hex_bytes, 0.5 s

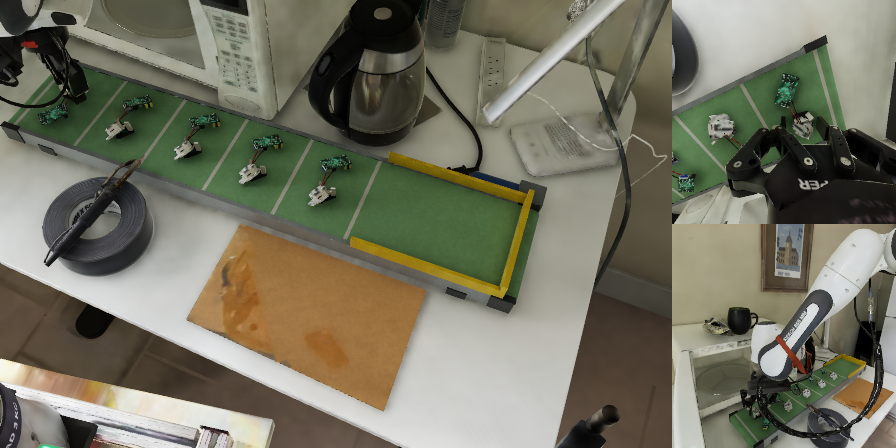R -452 753 739, -5 100 5, -69 -7 72, 54. Camera 818, 0 85 53, 100 0 0

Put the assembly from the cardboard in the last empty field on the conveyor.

8047FD7F98008097F1654
